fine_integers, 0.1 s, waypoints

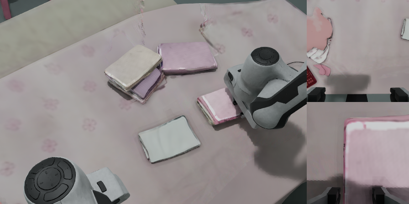R 433 -265 63, 3 0 -100, 98 -21 3, 39. L 329 322 308, 2 0 -100, -1 -100 0, 78. Camera 128 291 1019, 43 -30 -85, -56 -83 0
43343,-26466,6341,24266,19563,354,3874,32912,32204,30793,31367,-172,324,7800

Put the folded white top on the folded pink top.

43268,-26352,7395,24255,19528,300,4041,32915,32204,30796,31367,-172,326,7800
